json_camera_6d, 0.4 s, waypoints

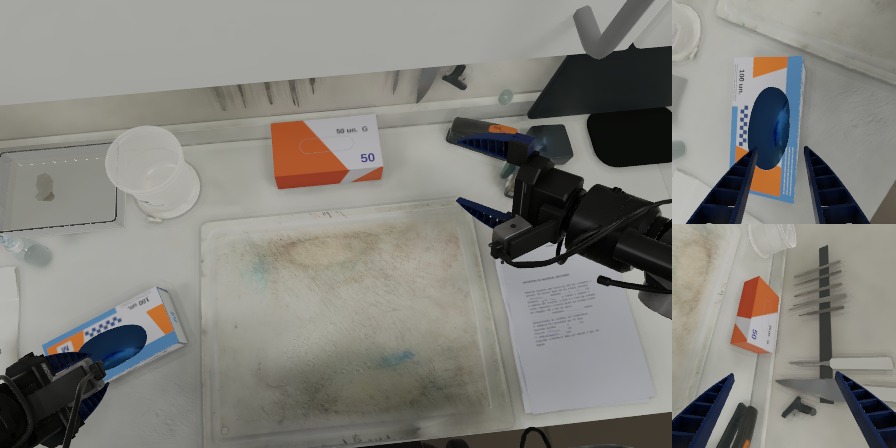R 188 -73 702, -72 -38 58, -15 -73 -66, 102. L -363 222 725, 22 -10 97, 53 85 -3, 47. Camera 869, 0 -32 -95
{"right": {"position": [0.188, -0.073, 0.702], "rotation": [-0.677, 0.567, -0.469, -0.154, -0.733, -0.662], "gripper": 0.102}, "left": {"position": [-0.363, 0.222, 0.725], "rotation": [0.818, -0.524, -0.236, 0.533, 0.845, -0.030], "gripper": 0.047}}

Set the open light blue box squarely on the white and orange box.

{"right": {"position": [0.191, -0.071, 0.705], "rotation": [-0.680, 0.560, -0.473, -0.153, -0.739, -0.656], "gripper": 0.102}, "left": {"position": [-0.360, 0.228, 0.731], "rotation": [0.835, -0.505, -0.219, 0.510, 0.859, -0.038], "gripper": 0.046}}
